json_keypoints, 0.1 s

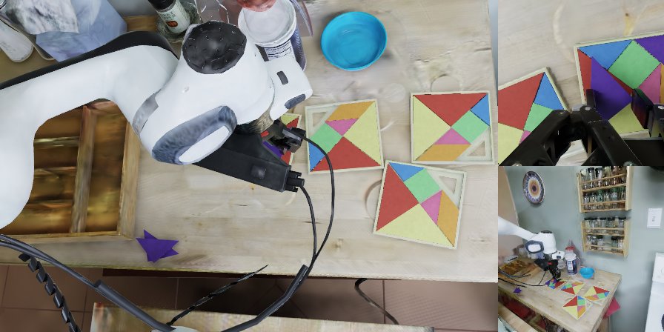R 429 -35 49, 3 0 -100, 29 96 1, 41. Camera 144 -205 856, 28 24 -93, 7 -97 -23
{"arm": {"points": [425.5, -35.8, 169.4, 420.0, -64.3, 49.1, 437.9, -6.1, 49.9]}}

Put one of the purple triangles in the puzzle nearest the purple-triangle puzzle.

{"arm": {"points": [463.4, -67.3, 160.6, 450.3, -89.3, 40.7, 476.2, -45.4, 40.6]}}
